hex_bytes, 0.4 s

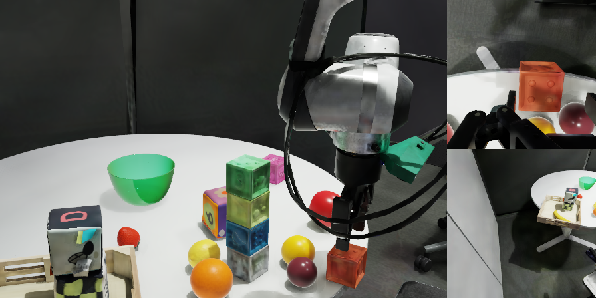R 218 484 841, -1 100 0, -52 0 -85, 76. Camera 568, 0 36 93, 100 0 0

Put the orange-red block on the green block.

7FE7FA80A800800800237
